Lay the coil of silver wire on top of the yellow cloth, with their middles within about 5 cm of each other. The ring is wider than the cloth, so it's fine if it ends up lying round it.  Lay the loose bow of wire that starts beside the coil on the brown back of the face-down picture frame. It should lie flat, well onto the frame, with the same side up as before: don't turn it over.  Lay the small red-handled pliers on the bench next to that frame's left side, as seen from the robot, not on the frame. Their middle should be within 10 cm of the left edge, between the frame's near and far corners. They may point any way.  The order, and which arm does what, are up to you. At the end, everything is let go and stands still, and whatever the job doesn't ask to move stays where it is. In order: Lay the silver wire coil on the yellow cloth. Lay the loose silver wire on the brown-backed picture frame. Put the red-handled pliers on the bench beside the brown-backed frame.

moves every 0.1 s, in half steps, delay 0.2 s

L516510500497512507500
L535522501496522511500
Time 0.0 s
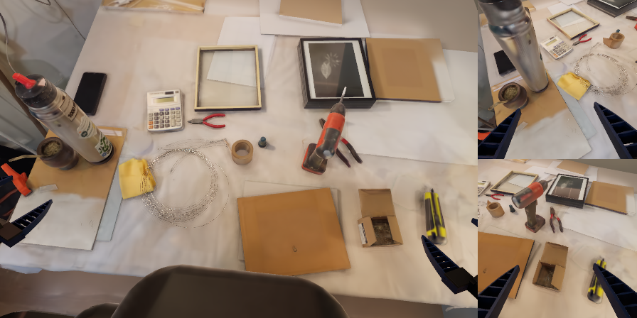C567 R598630272478558578596497529102e585595159 L394632293538557573588502452102e385628192

L559536501493536517491e469458507
L575546499490548524491e456438515
L580554494484552527489
L581552498486552526493
L581550500488554528490e448428567
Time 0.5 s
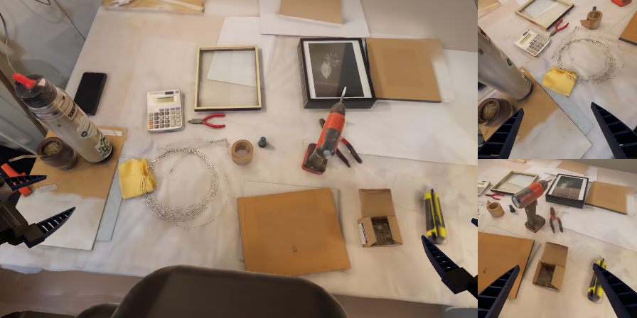C567 R598630272478558578596497529102e585595159 L406640293548567557570510429093e379620196

L583550497488554528493e447412579
L580556492486552526490
L578554496486554526493
L579550498488554528491
L577550498488552528494
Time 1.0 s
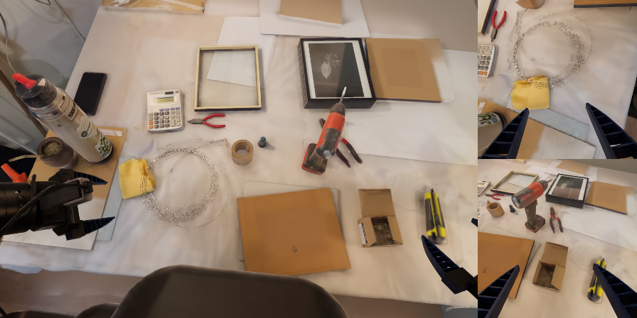C567 R598630272478558578596497529102e585595159 L427653293549584525527513405078e369600217

L570550497488552528490
L557554499487554534493e675260702
L556568497487548532494e678354685
L568578492488544524500e654444658
L538572486492522511500
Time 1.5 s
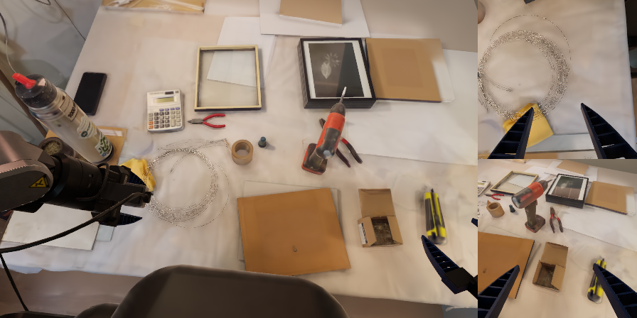C567 R598630272478558578596497529102e585595159 L443663294534594501484507402065e380561252

L511560494
L499534496
L497512496
hold
hold
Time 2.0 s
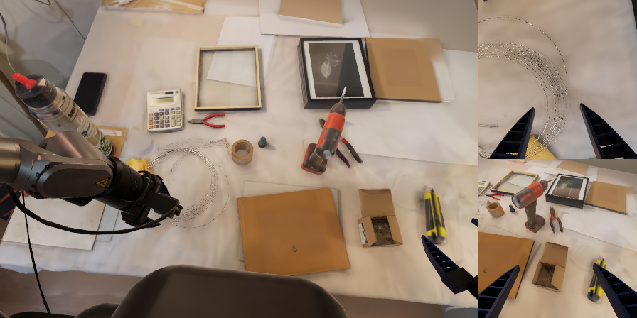C567 R598630272478558578596497529102e585595159 L450676292527596492469500405063e399557273

L498518500500500500495
L496534499500500500495
L493536497
L495532497
L498526498
L498520498
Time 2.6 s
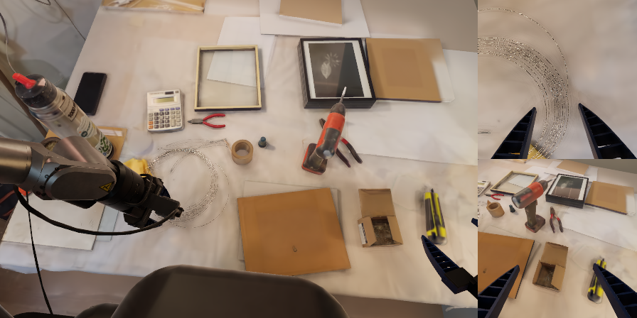C567 R598630272478558578596497529102e585595159 L449682292527596492469501405059e401559276

L498512500
L500508500
L500504500500500500460
L500502500500500500460
L500500500500500500473
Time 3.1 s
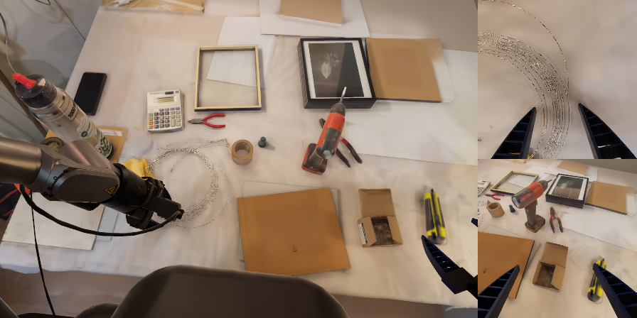C567 R598630272478558578596497529102e585595159 L449686292526596492469500405052e402562278

L500500500500500500483
L500500500500500500483
L500500500500500500483
L500480500
L500458500
L502450502
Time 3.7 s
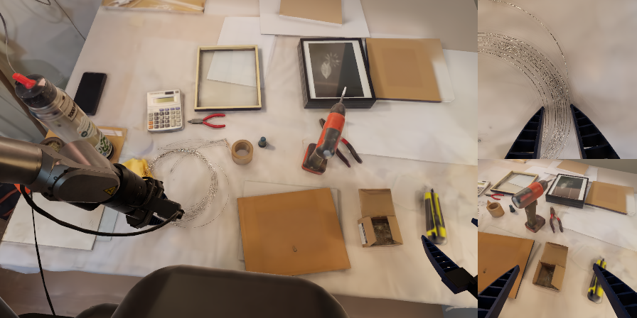C567 R598630272478558578596497529102e585595159 L449685292526596492469500405036e402561278

L503454504
L502474502
L504490501
hold
hold
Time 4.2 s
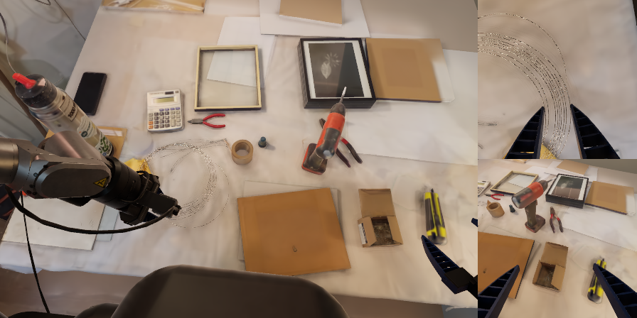C567 R598630272478558578596497529102e585595159 L449676292526596492469500405036e398557272

hold
L472498500
L439498501
L401502503
L379500505
L397516504
L426530503
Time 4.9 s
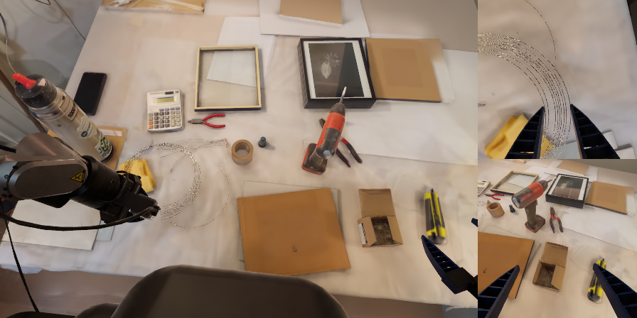C567 R598630272478558578596497529102e585595159 L435676292526596491468500405036e389560266

L461540498
L486540498
L500530498
L500520498
L500510498498500500516
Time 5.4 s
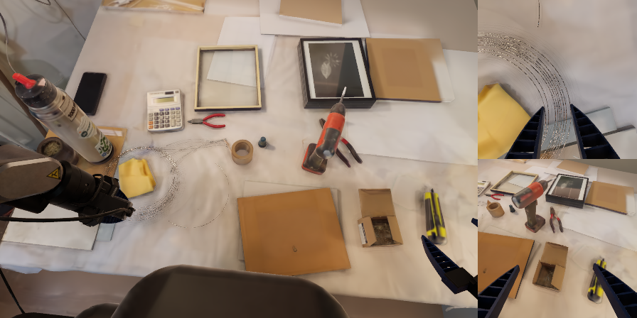C567 R598630272478558578596497529102e585595159 L422684293527596492469501405036e382566261

L498502500500500500516
L498500500500500500513
hold
hold
hold
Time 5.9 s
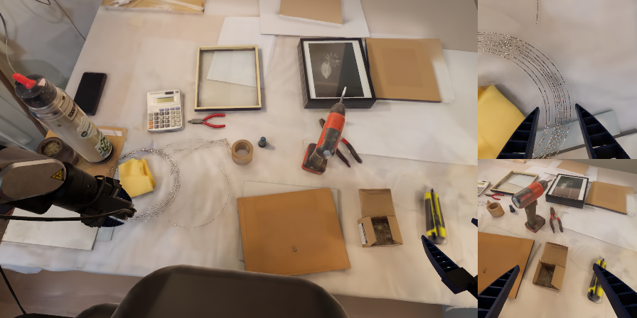C567 R598630272478558578596497529102e585595159 L422685293527596492470500405050e383566262

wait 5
R473508506506488499500 L502482500
R447516510510476500500 L506464501
R409528516517462503489 L514444510
R386534522523452503489 L518434513
R372536524525446504486 L537444533506496499500
R372536526525444504491 L554458546508492497500
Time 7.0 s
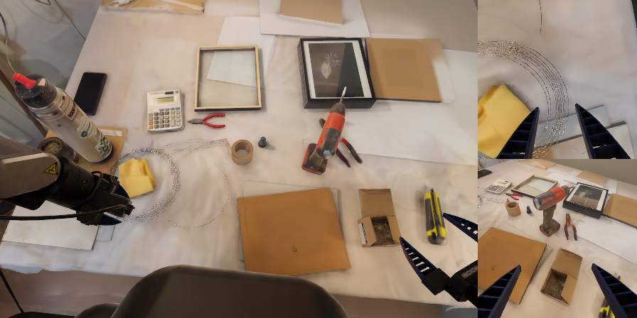C567 R586634275462551577588493548095e586603161 L423677293526596491470499405050e382564260

R372536526525444504487 L566474559507492495500
R374538526525444502491 L569486566507490495500
R374538524525442502487 L569492564506490497494
R374538526525440502491 L569494564506490497494
R377538527524438496486 L567496569507490495494
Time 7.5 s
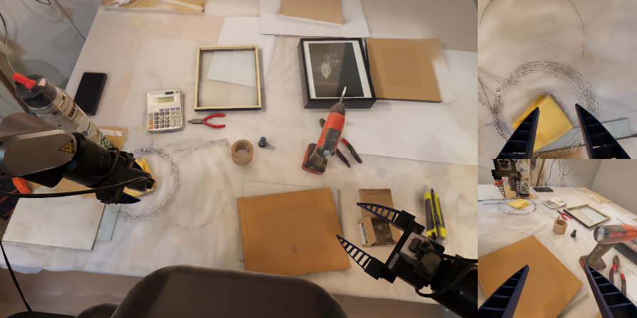C567 R554644280427535559555479581075e591620175 L438669306530595498477505403050e389560266

R381540527525438492490 L564496571507488495500
R394536524517444469489 L556498576508488497500
R406534523512452448493 L553500581508490497500
R412526522515452439490 L545504584507488495495e534532539
R416526519513450441493e512448682 L540506587507488495495e532538536
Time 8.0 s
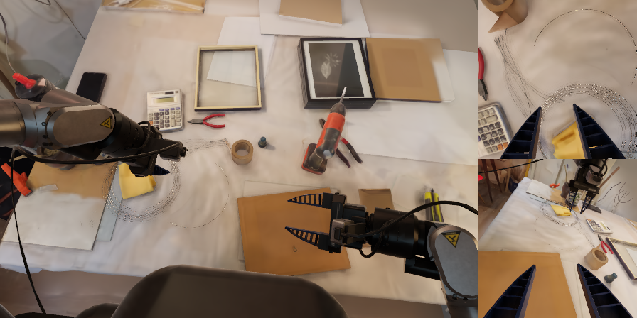C567 R525656286412542522504461592055e598630207 L454668325533594507487512402043e402561277

R422524520513450441491e481442693 L530508586505490495495
R429528523515450437494 L526510591505490495500
R429526525515450437490 L520512592508488497500
R425522524513452439493 L518512590508488497500
R427524523513452439490e357412650 L514518577506492497500
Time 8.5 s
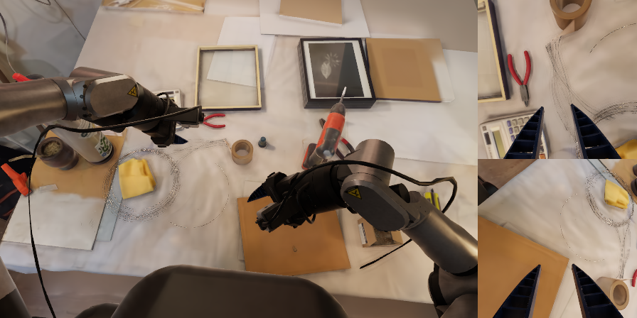C567 R507665292444583497446467577041e594618250 L463669348536592516498518402037e412570287

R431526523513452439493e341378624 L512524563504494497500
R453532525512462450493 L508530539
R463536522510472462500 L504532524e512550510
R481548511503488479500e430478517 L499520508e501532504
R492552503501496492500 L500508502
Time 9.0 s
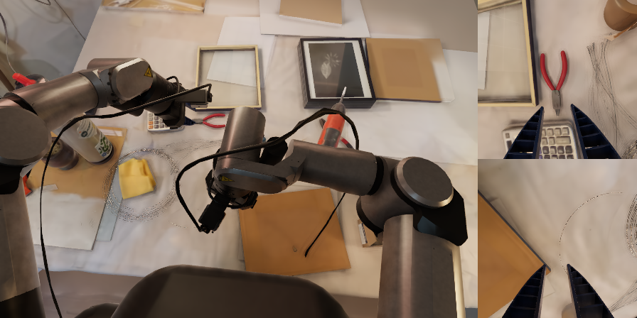C567 R491672297491599493412495548028e561601281 L466674364536591522503522403037e420582292

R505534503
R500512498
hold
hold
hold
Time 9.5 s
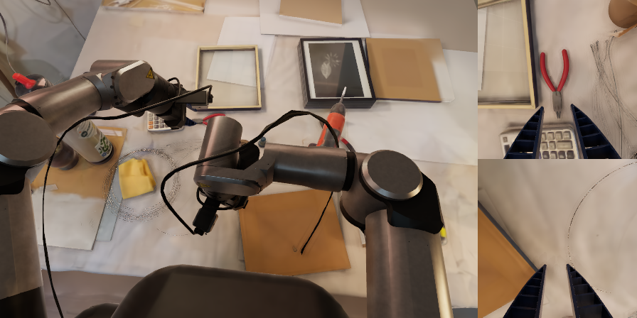C567 R490680298498600493411501545027e552600282 L466676364537591522503522402037e420586293

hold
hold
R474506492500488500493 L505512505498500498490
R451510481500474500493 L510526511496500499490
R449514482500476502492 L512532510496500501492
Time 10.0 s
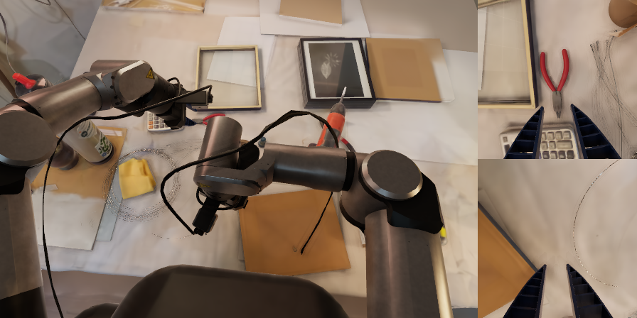C567 R489680297498600493410501544026e551600282 L466677365537591521503522402035e421587293

R462516490502482500495e462478504 L509530507
R483522495502492500500e474472504 L505524503
R498522502 L502522502
R507520503 L502516502
R502514502 L504512499
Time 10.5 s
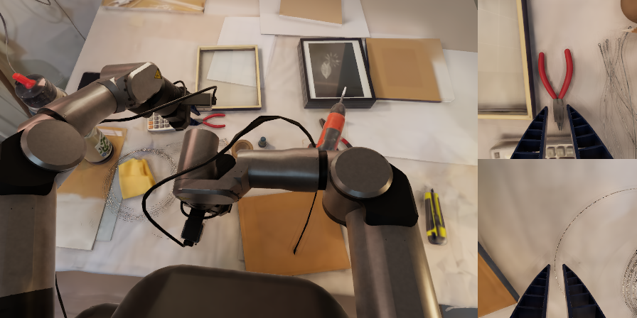C567 R480685294497600493404500529017e543598283 L468683366536591520503520402026e426594294

R500508498e490474504 L504506499
R500504498e488466504 L502504500
R506504501500500498484 L502502500500500498474
R509504503500500498484 L502502500500500498474
R506500501500500498494 L500502500500502500485
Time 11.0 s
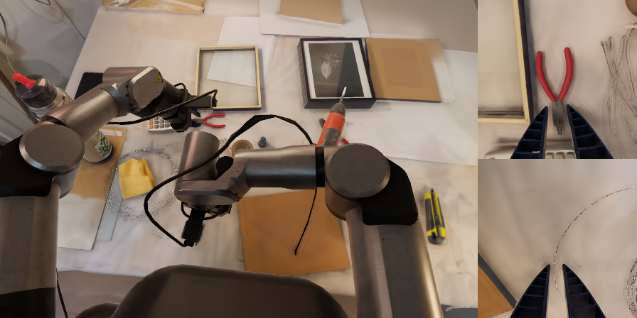C567 R479686294497600493404499530011e541595283 L468685367536591520503520402021e425598294

R504500501 L500502500500502500485
R504500501 L500502500500500500485
hold
R504482499 L499482494
R504462499 L498464490
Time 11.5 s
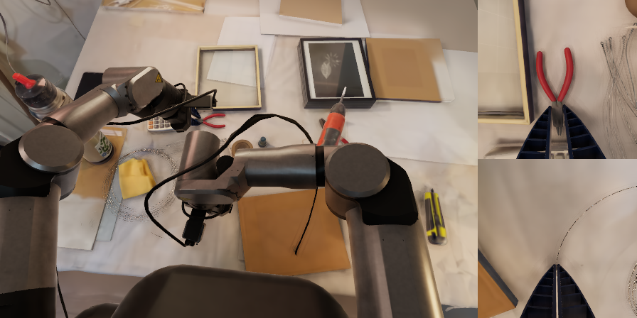C567 R480686294498600493404500530001e541594283 L468685367537591520503520402015e425598293

R498454502 L499454494
R498456502 L499458496
R498474502e498466500 L500476498
R498490502e498474500 L501488504
R503498506 L501496504
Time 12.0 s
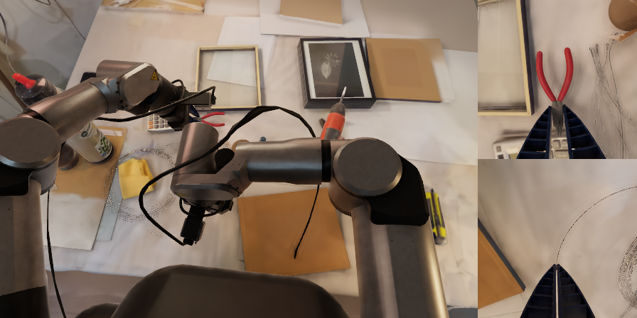C567 R480679294498600493404501530001e542590284 L468679364537591519503519402015e421592293

L501496504
L500496502
L500496502
L500496502
hold
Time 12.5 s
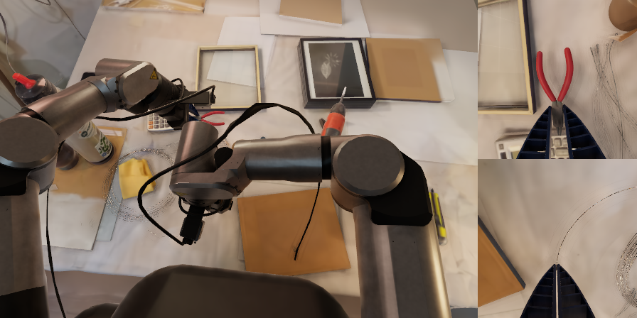C567 R480678294498600493404501530001e542587284 L468678364537591520503520402015e420591293

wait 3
R523498492500504500500 L496492474500508500490
R546498485500506500500 L490486449500516500490
R581500473500510500500 L487480415500526500490
R602500464500514500500 L489476390500532500490
R615500460500516498500 L504482380500544500490
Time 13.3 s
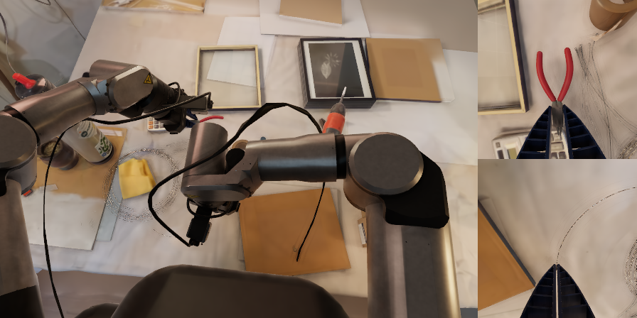C567 R486677293498600494406500533001e549585283 L466676357538591517495520402015e414587291

R615500458498516498500 L518490378500556500490
R615500458498516500500 L532498378498558500490
R615500458498516500500 L538500381500558500490
R617500458498516500500 L544502380500560500490
R615500458500516500500 L542504380498558500490
